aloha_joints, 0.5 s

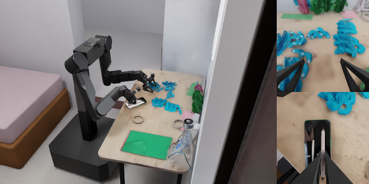R joints -40 24 83 -110 -42 -36 61, 346 13 29, 35 37 -86, 72 -69 -1, 9. L joints 1 -5 1 108 5 1 -57, 438 227 53, 78 -1 -63, 0 -100 1, 99. Camera 909 -1467 1216, -28 78 -56, 94 34 0
[0.011, -0.087, 0.017, 1.880, 0.094, 0.014, -1.002, 0.99, -0.696, 0.422, 1.441, -1.919, -0.739, -0.626, 1.057, 0.09]

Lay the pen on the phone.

[0.011, -0.087, 0.017, 1.880, 0.094, 0.014, -1.002, 0.99, -0.700, 0.419, 1.451, -1.908, -0.734, -0.616, 1.054, 0.24]
